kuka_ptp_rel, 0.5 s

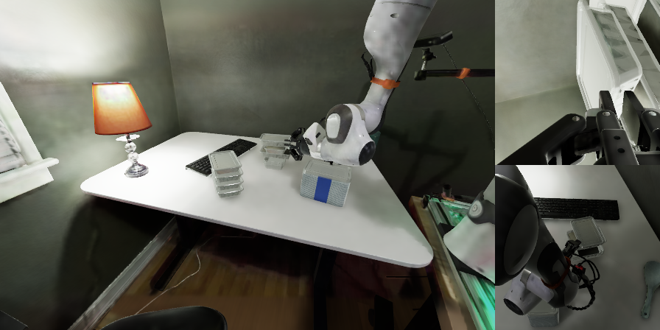R joints -23 21 3 -145 -166 115 96, 545 -250 133, 81 -54 -22, -8 27 -96, 15. Camera 323 506 414, 43 -78 -45, -87 -48 0

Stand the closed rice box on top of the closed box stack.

PTP_REL {A1 1.02, A2 0.24, A3 -1.09, A4 0.46, A5 0.00, A6 0.32, A7 0.32}
GRIP(14.9)
